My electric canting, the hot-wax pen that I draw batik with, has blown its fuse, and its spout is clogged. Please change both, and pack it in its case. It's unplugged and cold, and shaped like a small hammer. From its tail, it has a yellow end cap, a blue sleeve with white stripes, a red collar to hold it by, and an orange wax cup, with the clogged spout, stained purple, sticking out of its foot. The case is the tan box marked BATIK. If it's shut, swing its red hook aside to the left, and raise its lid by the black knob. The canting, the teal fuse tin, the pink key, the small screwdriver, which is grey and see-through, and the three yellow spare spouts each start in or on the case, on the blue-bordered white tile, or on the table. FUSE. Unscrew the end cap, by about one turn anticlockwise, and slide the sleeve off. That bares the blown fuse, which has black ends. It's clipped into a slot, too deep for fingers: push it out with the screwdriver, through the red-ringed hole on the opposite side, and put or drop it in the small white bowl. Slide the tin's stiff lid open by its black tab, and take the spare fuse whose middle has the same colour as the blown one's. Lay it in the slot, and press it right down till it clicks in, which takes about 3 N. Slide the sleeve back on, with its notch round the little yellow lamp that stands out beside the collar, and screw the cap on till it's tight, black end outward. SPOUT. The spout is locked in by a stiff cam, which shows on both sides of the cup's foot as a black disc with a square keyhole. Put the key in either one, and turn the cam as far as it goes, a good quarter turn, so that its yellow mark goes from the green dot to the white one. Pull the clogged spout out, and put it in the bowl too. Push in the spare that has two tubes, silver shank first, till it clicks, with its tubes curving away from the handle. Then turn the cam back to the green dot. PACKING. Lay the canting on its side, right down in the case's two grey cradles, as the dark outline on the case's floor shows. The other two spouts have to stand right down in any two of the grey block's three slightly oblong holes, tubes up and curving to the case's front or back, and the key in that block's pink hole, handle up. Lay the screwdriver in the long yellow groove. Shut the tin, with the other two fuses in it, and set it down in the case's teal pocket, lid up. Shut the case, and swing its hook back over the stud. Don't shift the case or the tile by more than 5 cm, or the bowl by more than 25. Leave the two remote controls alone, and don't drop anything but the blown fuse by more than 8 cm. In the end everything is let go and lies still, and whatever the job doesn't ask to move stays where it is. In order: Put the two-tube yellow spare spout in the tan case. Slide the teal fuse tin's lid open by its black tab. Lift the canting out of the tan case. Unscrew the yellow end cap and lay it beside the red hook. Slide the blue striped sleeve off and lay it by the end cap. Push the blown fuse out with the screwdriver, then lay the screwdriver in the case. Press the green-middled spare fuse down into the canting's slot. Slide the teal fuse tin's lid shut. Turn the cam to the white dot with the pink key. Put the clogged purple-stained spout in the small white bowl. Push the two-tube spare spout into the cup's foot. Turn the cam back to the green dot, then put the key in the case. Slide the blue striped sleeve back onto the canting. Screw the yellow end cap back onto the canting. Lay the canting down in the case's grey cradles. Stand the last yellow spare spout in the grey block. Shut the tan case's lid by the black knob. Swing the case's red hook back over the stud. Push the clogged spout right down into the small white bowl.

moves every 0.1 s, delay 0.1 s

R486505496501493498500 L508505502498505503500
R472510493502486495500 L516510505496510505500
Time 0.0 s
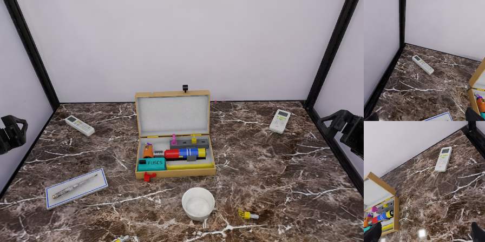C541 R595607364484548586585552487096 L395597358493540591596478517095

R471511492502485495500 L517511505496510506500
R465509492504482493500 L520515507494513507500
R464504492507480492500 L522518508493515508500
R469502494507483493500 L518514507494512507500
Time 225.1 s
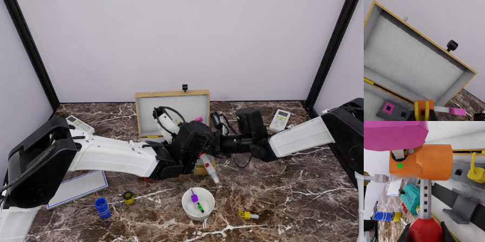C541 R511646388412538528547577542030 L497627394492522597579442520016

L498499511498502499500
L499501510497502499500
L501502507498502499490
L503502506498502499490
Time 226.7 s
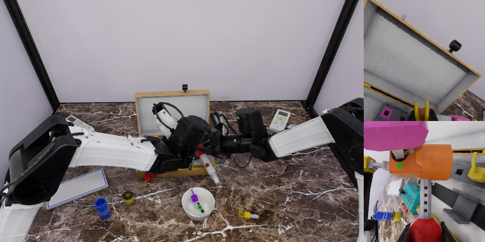C541 R511646388412538528547577543030 L497628397494525597579443520016

L502500499
L504501497501500499490
L505503498
L506504499501500499504
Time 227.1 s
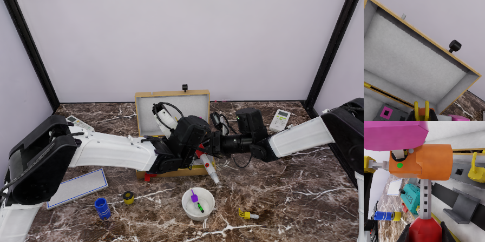C541 R511646388412538528547577543030 L497628397494526596579443520016

L505505502
L505505503
R499498500 L504503503501500499490
R499497501 L503502502
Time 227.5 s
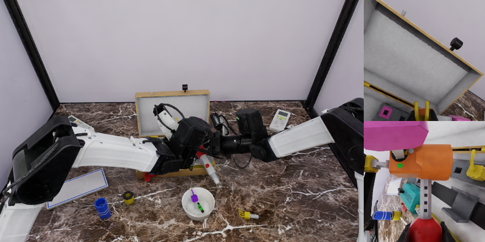C541 R511647388412539528548577542030 L497630398494525596579443520016

R500498501 L503500501501500499504
R500498501 L502499500
R500497501 L502499500
R499497500 L502499500501500499490
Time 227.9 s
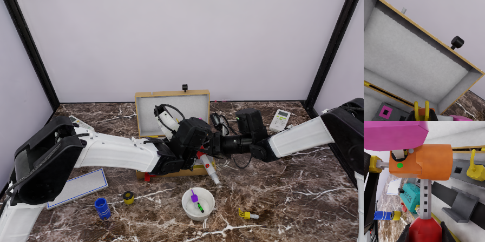C541 R511647388412539528548577542030 L497630398494525596579443520016

R500498501 L502499500
R500498501 L502499500501500500504
R500498501
hold
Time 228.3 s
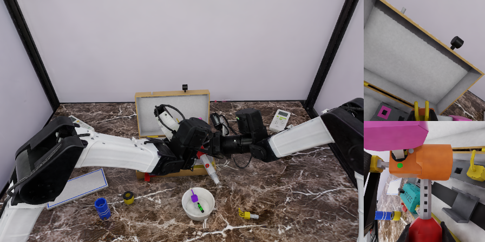C541 R511647388412539528548577542030 L498630398494525597579442520016

L501498500500500500490
L500499500
L501499499500500500504
L501500499
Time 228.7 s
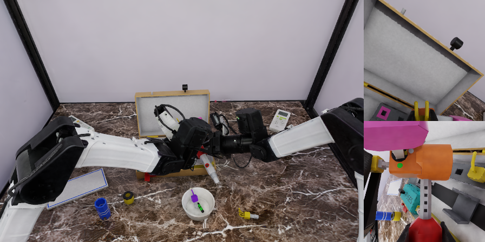C541 R511646388412538528547577542030 L498630398493525597579442520016

hold
L502502501500500500490
L503505502
R499497499501499501490 L505510502499501501504
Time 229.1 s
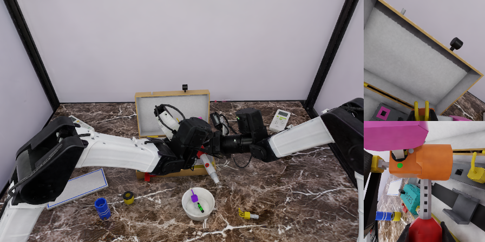C541 R511646388412538528547577543030 L498630399493524597579441520016

R497494498502498502490 L506513502
R495491497503497503490 L507515501498502501500
R493488496504496503490 L507517501497503502490
R491484495505495504490 L506517500497504502490
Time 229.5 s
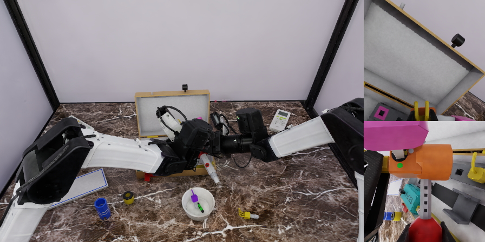C541 R511646388412538528547577543030 L499632399493524597578441521016

R489481494506494505490 L506520499496504503504
R489481494506494505490 L505519498496504503500
R489481494506495504490 L505517498496504503500
R489481495506495504490 L504516498496504503490
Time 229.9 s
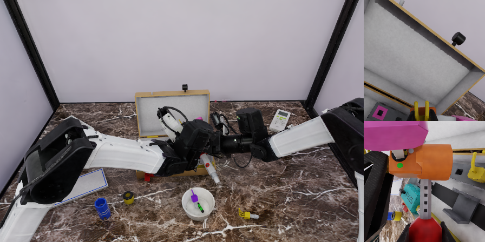C541 R511646388412538528547578542030 L500633400493524597578441521016

R489481495506495504490 L504516498496504503490
R492485497505496504490 L503513498497503502504
R495488498504497503490 L502510498497503502500
R497490500504498502490 L502508498498502502500
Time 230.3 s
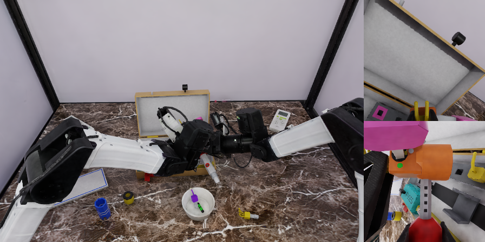C541 R511646388412538528547578542030 L500633400493524597578441521016

R498491500503499502490 L501507498498502502490
R499494501502500501490 L501505498
R500496501 L500504499499501501504
R502499502501501500490 L499502499
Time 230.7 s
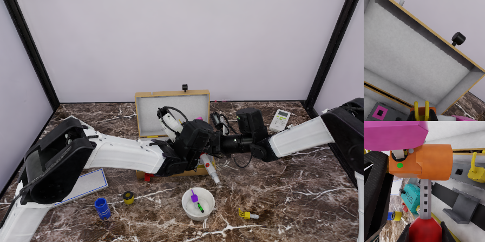C541 R511646388412538528547578542030 L500633400493524597578441521016

R502500502 L499501499
R502500502 L499501499499500501490
R502500502
R502500502 L500501499499501501504
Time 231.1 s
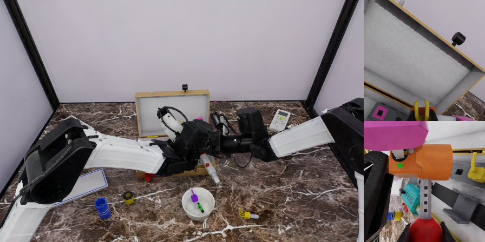C541 R511646388412538528547578542030 L500633400493524597578441521016

R502500502
R502500502
R502500502 L500501499499501501490
R502500502
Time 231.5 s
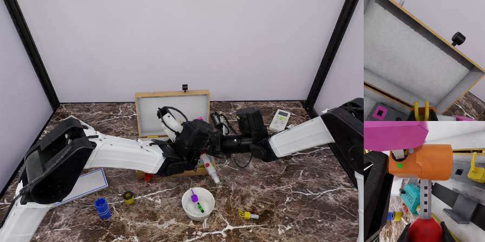C541 R511646388412538528547578542030 L500633400493524597578441521016

L500501499499501501504
hold
hold
L500501499499500501490
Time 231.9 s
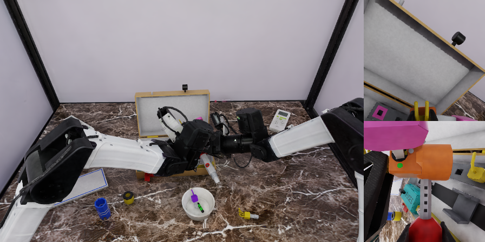C541 R511646388412538528547578542030 L500633400493524597578441520016

hold
L499500499500500500504
hold
R499498501
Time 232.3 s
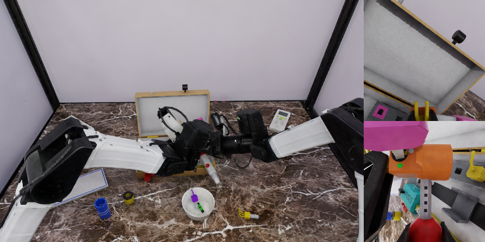C541 R511646388412538528547578542030 L500633400493525597579442520016

R499498501 L499500499500500500516
R499498501 L499500499500500500516
L498500500500499500512
L498499500
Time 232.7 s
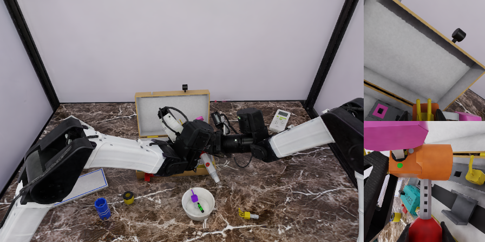C541 R512646389412537529547577543030 L500633400494525597579442520031

L498499500
hold
L501496486
L503493472501500500500
L500491467497502506500
L501486465495504511500
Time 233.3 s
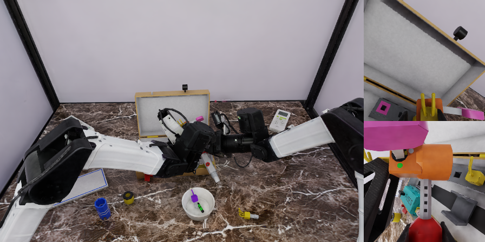C541 R512646388412537529546577544030 L501635395495527596581444520031

L496483471492505516500
R501502499 L491481478491505519500
R501502498502495495490 L489481480490506521500
R501502496506490491490 L492481480489508523500
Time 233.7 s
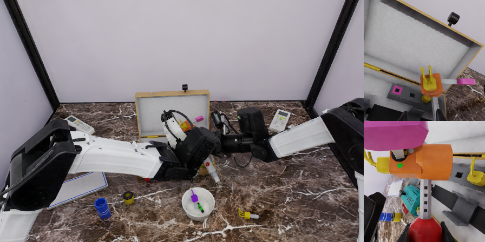C541 R512645388412537529546576545030 L499633388495536593590461520031

R500503494509485487490 L496479478489510523500
R500504491510481484490 L496478478489510523500
R500508486510479482490 L494478478488510524500
R501512482509479482490 L493479480489510523500
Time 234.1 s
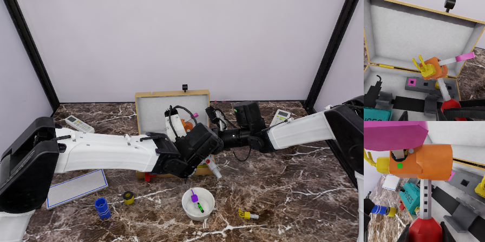C541 R510642390412543522547564561030 L498630382494547588598485515031

R503516481504483485490 L494481484492508518500
R505519481503484485490 L491484488492507517500
R505519482502485486490 L491485492493507516500
R504516484502486487490 L492484495494506514500
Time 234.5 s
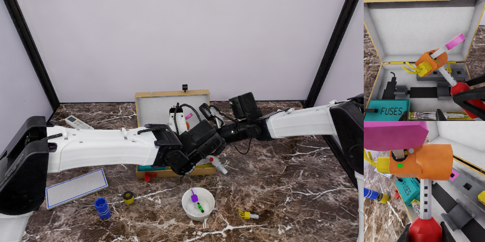C541 R510642388416551515544550574030 L495629378491555583600504508031

R503518484503484485490 L495486497497505510500
R503521482504482483490 L497487499499503506500
R503523481505481480490 L499487501
R504525479506480479490 L501485502
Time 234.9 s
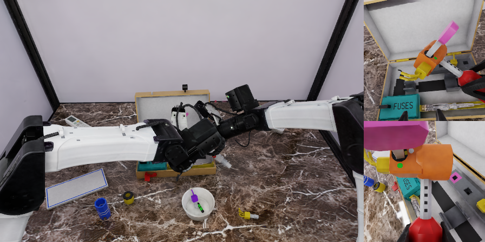C541 R510640388419558510537537585030 L493629376488558580599514504031

R505526478506480478490 L502484503503500499500
R507526478506480477490 L503484504503500498500
R508527479506480476490 L503485504503500498500
R509526479506480476490 L501490503
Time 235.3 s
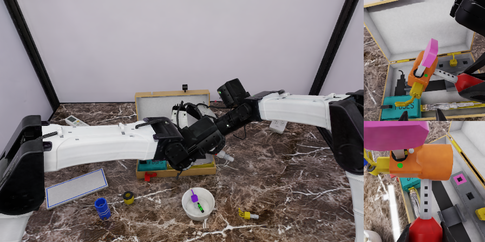C541 R509640387427568505525519595030 L494627377489558581599514503031

R510525480502485481490 L500493501
R511525480498491485490 L499495501
R512525482494495489490 L499495501
R510522485493498491490 L499495501
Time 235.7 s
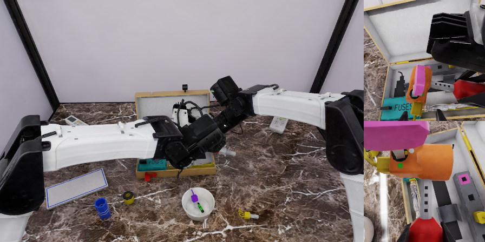C541 R509642385434575503515509598030 L494627377490558581599514503031

R508520486493499492490 L499496501
R507519486493499493490 L499497501
R506517487493499494490
R504513489494499495490
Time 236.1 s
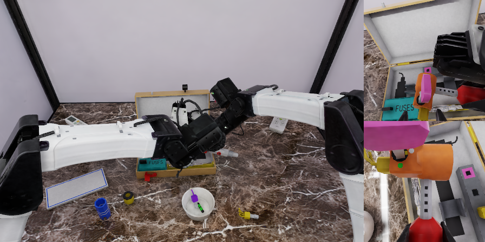C541 R511644383438578500514511598030 L494625377489557582599514504031

R502508493496500497490
R501503497
hold
R499497501
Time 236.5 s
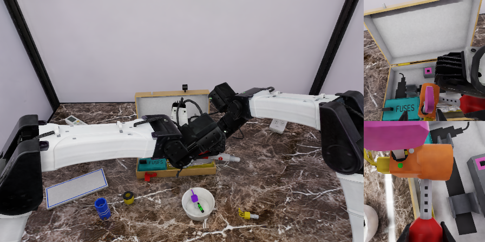C541 R511647381440580497514515598030 L494625377489557582599514504031

R499497501
R499497501
R499497501
R499497501
R499498501
R499497501
R499497501
R500498501
R500498501
R500498501
R500498501
R500498501
hold
L501503505500503499500
L501505509500506498500
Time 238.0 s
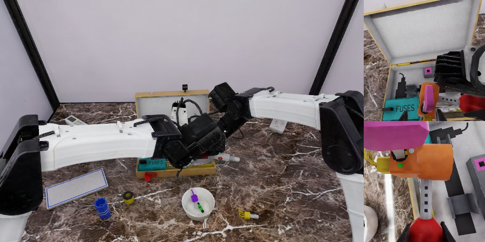C541 R511647381440580497515514598030 L494625377490556582599513504031

L501509511499506498500
L500513512498505499500
L501514512497504500500
L500518510497504501500
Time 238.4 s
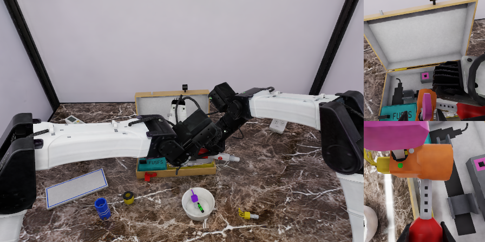C541 R511647381440580497515514598030 L495624381494554584600510501031

L500520507496504502500
L499522507496503502500
L499521508496502502500
L499521506496502502500
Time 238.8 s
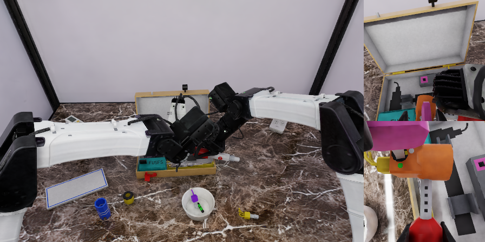C541 R511647381440580497515514598030 L495625383496554584600509500031

L499522504496502503500
L500522501495502503500
L500522501495502503500
L500522501495502503500
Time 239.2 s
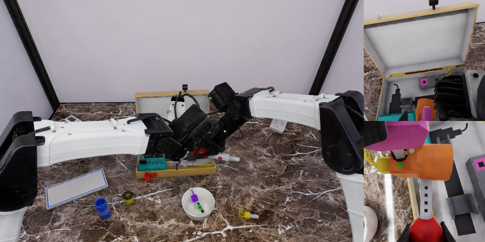C541 R511647381440580497515514598030 L495624384496554584600509499031

L500522501495502503500
L499521500496502503500
L499519500497501504500
L500516499498501503500
